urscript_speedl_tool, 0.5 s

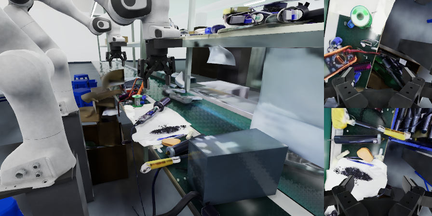R -15 131 607, 2 100 4, -81 4 -58, 85. L -314 125 1220, 1 100 -1, -76 0 -65, 85. Camera 399, 0 34 94, 100 0 0

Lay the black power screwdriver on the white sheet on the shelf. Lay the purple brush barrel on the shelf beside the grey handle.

speedl(in_tool([0.072, -0.066, 0.095, 0.04, 0.05, -0.47]), a=5) # right
rq_move(0) # right
speedl(in_tool([-0.035, -0.044, 0.065, 0.04, -0.03, -0.48]), a=5) # left
rq_move(0) # left
